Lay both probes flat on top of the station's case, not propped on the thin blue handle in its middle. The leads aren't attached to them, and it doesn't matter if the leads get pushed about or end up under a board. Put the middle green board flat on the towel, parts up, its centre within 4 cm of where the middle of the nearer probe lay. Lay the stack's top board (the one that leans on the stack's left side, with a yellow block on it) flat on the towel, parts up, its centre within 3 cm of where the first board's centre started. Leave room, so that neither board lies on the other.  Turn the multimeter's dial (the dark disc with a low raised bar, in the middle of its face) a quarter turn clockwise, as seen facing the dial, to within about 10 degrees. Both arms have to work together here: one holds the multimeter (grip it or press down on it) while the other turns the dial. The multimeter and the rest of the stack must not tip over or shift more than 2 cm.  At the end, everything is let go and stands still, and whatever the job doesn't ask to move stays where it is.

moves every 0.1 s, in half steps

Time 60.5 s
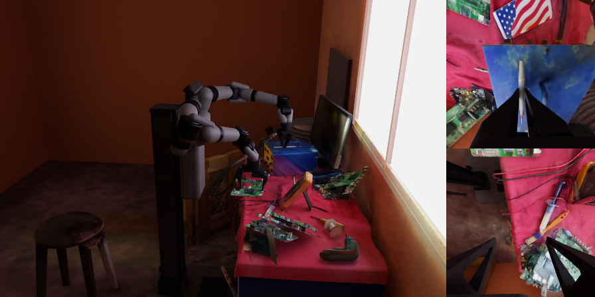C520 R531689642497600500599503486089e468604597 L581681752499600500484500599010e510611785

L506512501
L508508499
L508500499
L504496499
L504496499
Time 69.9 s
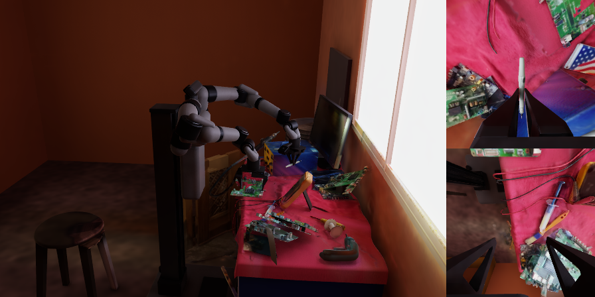C520 R531689642497600500599503486089e468604597 L587688716499600498431501573010e520611772

L497434555504536499500
L498440563504536499500
L501444568502536498500
L501454579504534497500
L499462581504534497500
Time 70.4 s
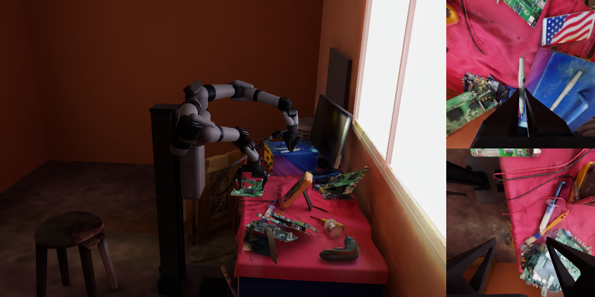C520 R531689642497600500599503486089e468604597 L586676730500600498461502592010e515607778

L498484577504532499500
L498504573504528499500
L495524553502524502500
L499528534500520502500
L503522520500514500500
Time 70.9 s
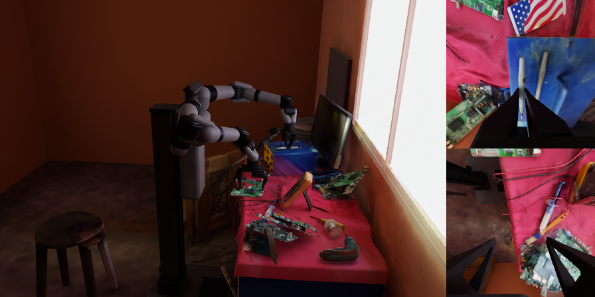C520 R531689642497600500599503486089e468604597 L585679744499600500483500599010e514610781

L502520512500508498500
L500516502
L500514500
L501502496
hold
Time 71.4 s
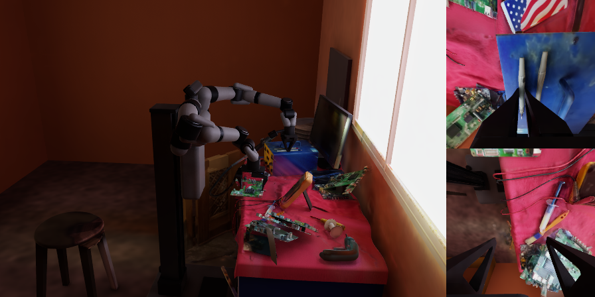C520 R531689642497600500599503486089e468604597 L586683745500600500486500599010e515612781

hold
hold
L500498500500502500514
L500498500500502500509
hold
hold
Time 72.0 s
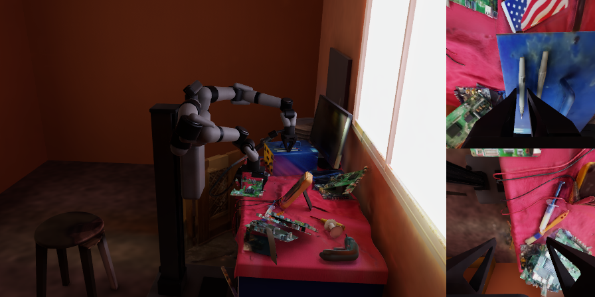C520 R531689642497600500599503486089e469605597 L586683745500600500486500599019e515611781

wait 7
R522500483493488505495 L500478500
R542502468485476510495 L500458500
R555502460481472511490 L476444473502504500527
R552500467481470511493 L455444448506508499527
R552500465482470513490e543492518 L434472428504510499527
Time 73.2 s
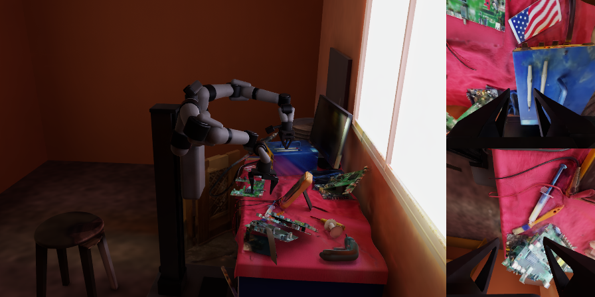C520 R541690633489598486599511505076e476606599 L579675738500600502491498600046e512607781

R550500465482470515493e543492520 L432496429504510499514
R554496464482470513489 L426514433502510500515
R556496466482470513492 L428524433500508500510
R554498464484470512489 L431528435502510500510
R554498464484470512493 L435530436500510500506
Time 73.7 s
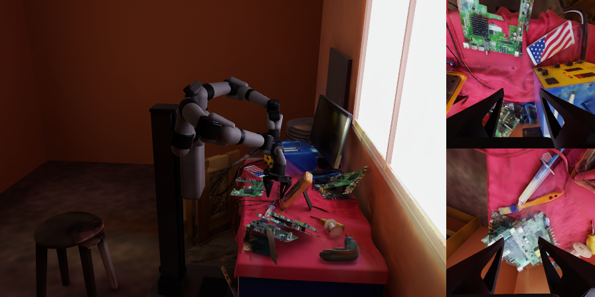C520 R555690623485593467593525528058e487606604 L561680720500600505500495600066e509604782

R551502463482472515489e546498530 L432536432498512500505
R550504465482472517493e551496535 L432538431498512500500
R552500469484470516492 L430542429498512500500
R560492468482470513500 L428544431496512503500
R556496464482472515500 L431546437494512503500
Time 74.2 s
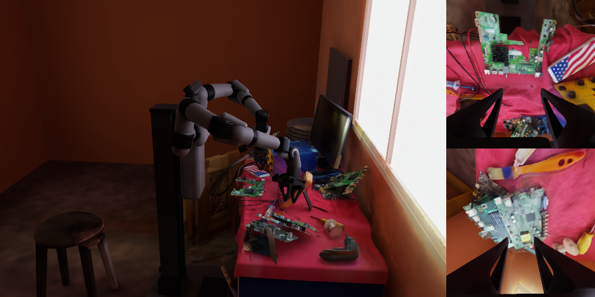C520 R569690613484584448579542545046e498608611 L544691704501600504510496599069e513607779

R548506465482472519500e551506546 L437544440494512503500
R544510468484474518500e549504552 L442540445496510503500
R547502475486476514500 L444538447496510503500
R538492495492486503500 L465522466496506503500
R513498504 L484506486
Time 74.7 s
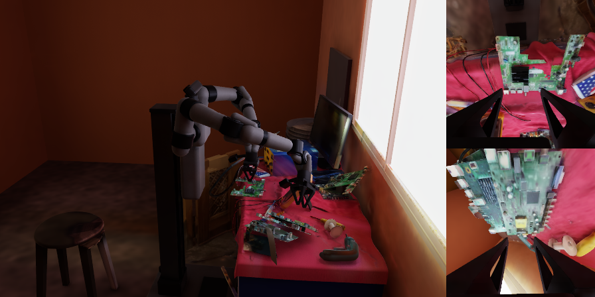C520 R578690606484576436566556551046e507611619 L533699693500600501519499598069e519613774

R498504502 L497498496
hold
hold
hold
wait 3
R492530473500496500500 L498540500
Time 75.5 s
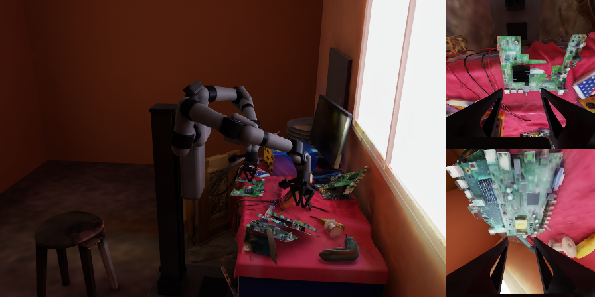C520 R578691606486576436565556551046e508611619 L533700693500600500518500598069e519614774

R487562447500494500500 L496582501
R479562448 L492576501
R483540464 L494542497
R497516480e503498508 L503520496
R504506485e506492511 L502520498
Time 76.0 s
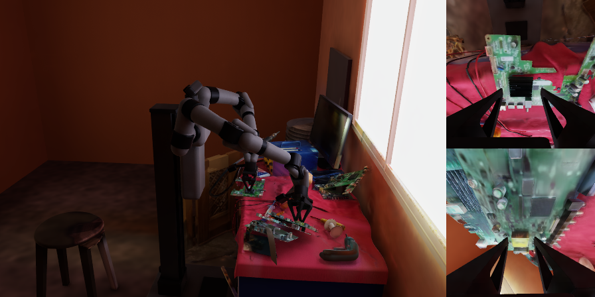C520 R575703596486575435563557552046e507616617 L532713693500600500518500598069e522621773

R500508488 L500522500
R501512494 L500522498
R499506492 L500514498
R497502496 L500506500
R498500498502500500460 L500502500500500500460
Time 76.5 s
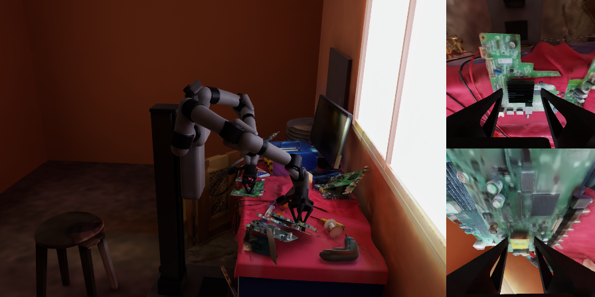C520 R575704595487575435564556552038e508616618 L532716693500600500518500598062e522623772

R498500498502500500460 L500502500500500500460
R500500500502500500470 L500502500500500500460
R500502502500500500471 L500502500500500500460
R498502502500500500471 L500502500500500500460
R498502502502500500471 L500502500500500500460
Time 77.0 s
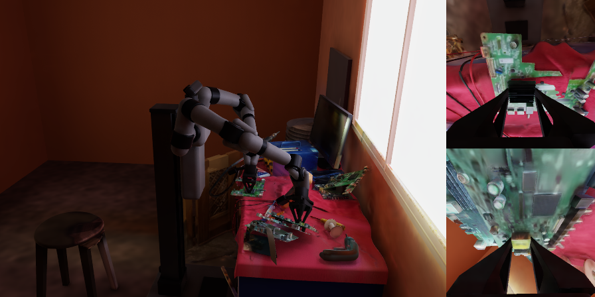C520 R575704594487575435564556552030e508616618 L532716693500600500518500598046e522622772

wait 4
R500494502 L500486500
R500490502 L500470500
R502484502 L540448497500490498490
R503480504 L582430491497482496490
R503478504 L616442492499480494490
R503476504 L617466498499482496490
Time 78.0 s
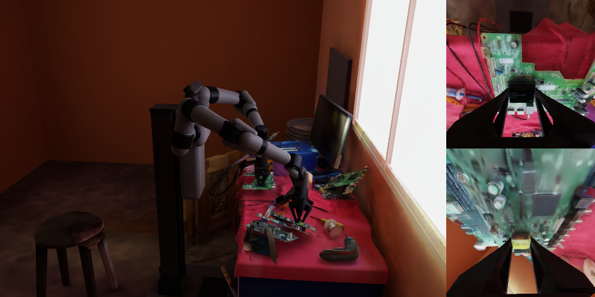C520 R575704595487576436564556553030e507615618 L549705692502600498506502600046e523619771

R503474504 L612486493500488500490
R505470503e502478512 L607492485500494502490
R504462501e500472514 L605502488
R508456503 L600510492
R508452503 L582516497503504504490
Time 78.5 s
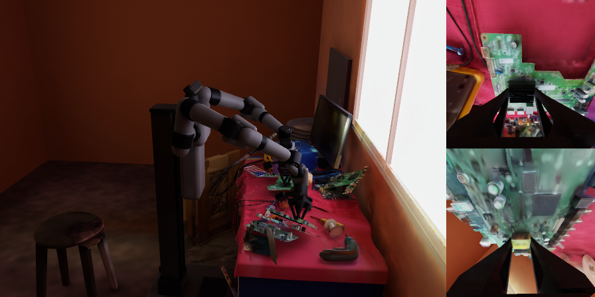C520 R574700596486576436563556554030e507612619 L577707691501600498501502600046e530626761

R502454502 L569520501505506503490
R498456500 L547522504502506502490
R495456497 L533522506
R495454497 L519520506500504502490
R496454499 L512514502
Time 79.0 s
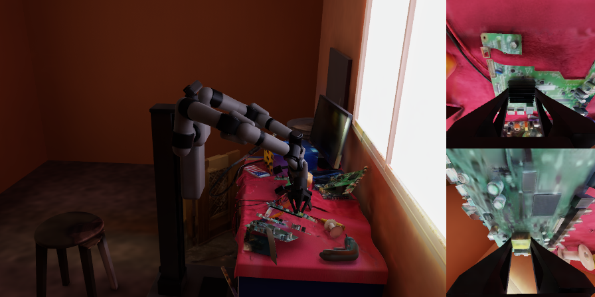C520 R574694597487577437563555554030e505607619 L587714694499600501504499600046e534632752

R496454499e492468513 L506510497
R496454499e492468515 L503508494
R504464499 L503500495
R510472503 L501498496
R506482501
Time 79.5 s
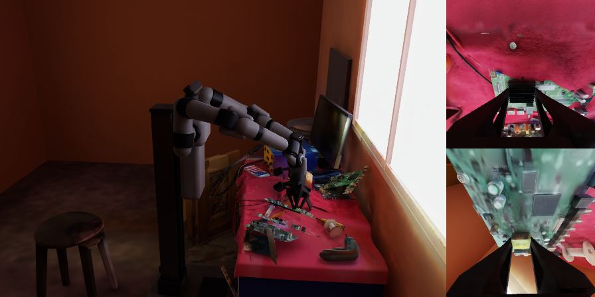C520 R572689596486576436563557553030e503604620 L588716694500600500504500600046e534634751

R506484503
R506484503 L500498500500502500514
R504484501 L500498500500502500511
R504490501 L500496500500502500509
R502494500 L502496498
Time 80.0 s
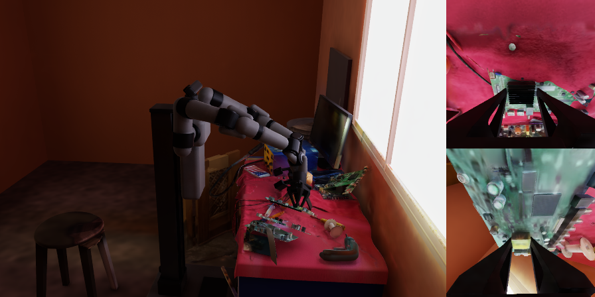C520 R573688597487576436564556553030e503603620 L588716694500600501505499600054e534634751

L502494498
L502496500
L500496500
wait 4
R475494526503504494490 L500478500
R451490553508508487490 L500458500
R441486569510508485490 L500456498497486505500
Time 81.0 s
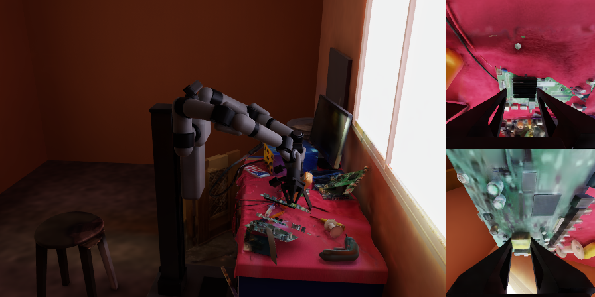C520 R566687605489579439568551553030e498598618 L588711692499600498504502600054e534632752

R446486564510510485490 L503468504493472509500
R450490565512510484490 L503480508492464513500
R453496571512508484490 L501482508492464515500
R455500573512508484490 L499478504492466515500
R460500576512508486490 L498478502492466513500
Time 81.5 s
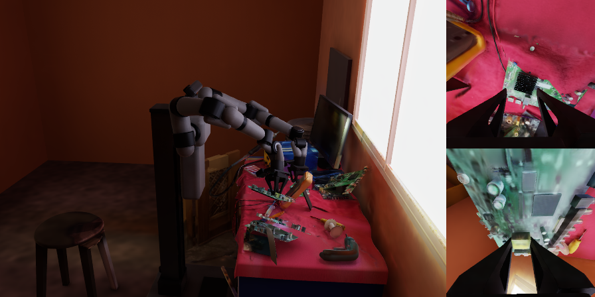C520 R553686623494585448577537551030e489591617 L588706692489599488474509596054e533630755

R462504578510508486490e487480510 L500476502492466515500
R464508580510506486490 L503476504494466515500
R465512583511504488490 L503476504494466515500
R467514585511504490490 L500474502494468515500
R471516585511504490490 L500476502494468517500
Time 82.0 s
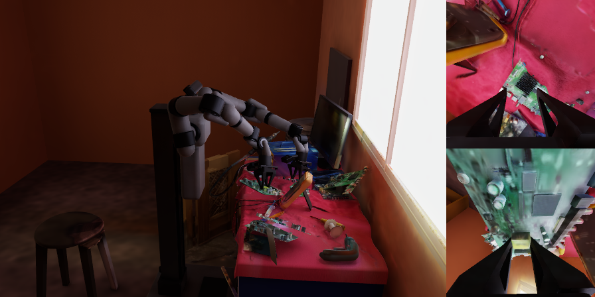C520 R544688643499589455584525548030e489589620 L589700691482595476445510583054e532628759

R476518588511502490490 L502476500494466517500
R476524590511502490490 L502474500494466517505
R474530590511502492490 L502472500494468519505
R476532590509502495490 L504474499493468519500
R480532590509502495490 L504474499494466519500
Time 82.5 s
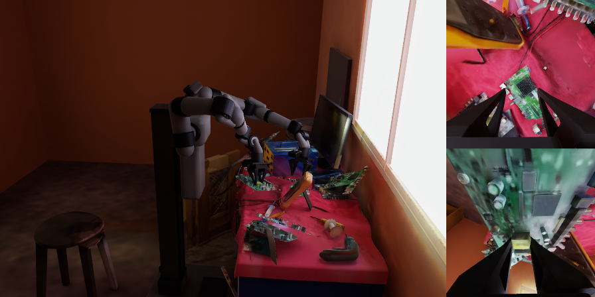C520 R539694665504592462587515546030e500594626 L590695690476590464421504562058e531626761

R480536590509500495490 L502476498494466519500
R480540590509498495490 L503472495492468517500
R483542583510498497490 L503472495493468519500
R486542579510498497490 L506474497494468519500
R492538562508500497490 L507474495494468519500
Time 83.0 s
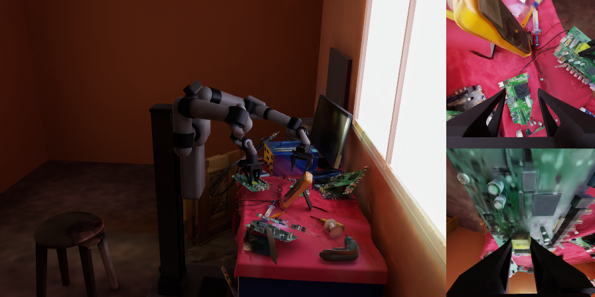C520 R536703685507595468588509547030e514606635 L590690689473583452407490536058e530625763

R493536553506500497490 L507472493493468519500
R496532543 L505472493493468519500
R497530535506500497490 L505474495493468519500
R497528525e513536508 L507474495493470521505
R498526516 L507474495493470521505
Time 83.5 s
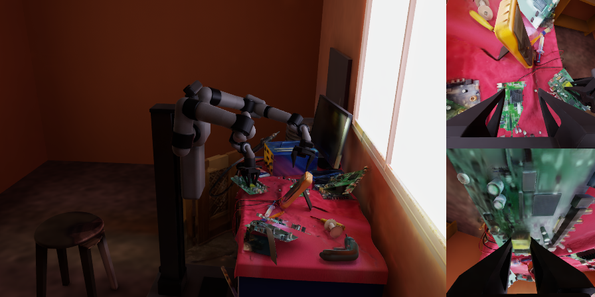C520 R534711693507596471588507546030e519615641 L591684687473575439404474511061e530624763

R501522510 L505476493493470521500
R501518506 L505476493491470523500
R502516502 L505476493491470523500
R504516501 L507478495491470523500
R504510501 L502490498496484515500
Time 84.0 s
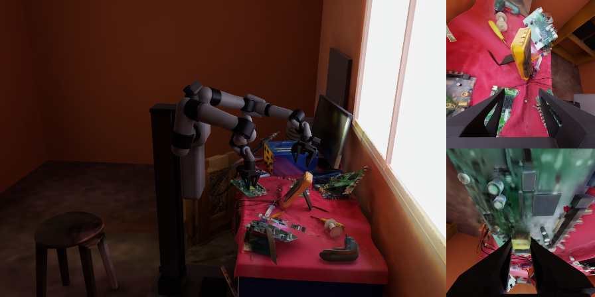C520 R534714694507596471588508546030e520619642 L593677685477565428410457490062e530623764

R504504501 L500500502499494506500
hold
hold
R502502500502498498514
R502502502502498498512
R500502500502498498510
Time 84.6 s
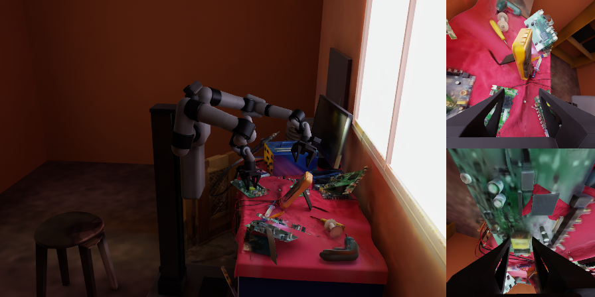C520 R535715694508596472588506547039e520619642 L593678686477565427411456489062e530624764

hold
hold
hold
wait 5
R497478506 L502502486488500504500
R496456513 L504506473479500507500
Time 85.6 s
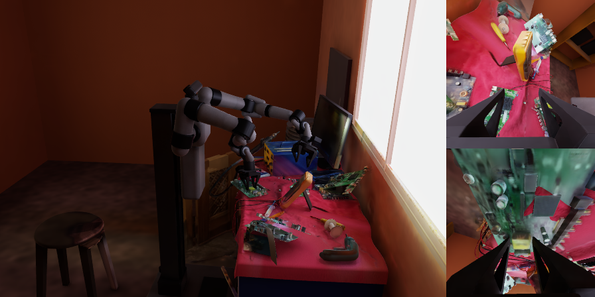C520 R534713695509596473588505548039e520618642 L594678685477561424412454489062e530625763

R513452492495490493500 L502514469473502510500
R527460462490480485500 L495514462471504510500
R531472443485474482496 L497508464471502510500
R535468449485474482500 L499506464471502510500
R541464458487472480494 L499508464471504508500
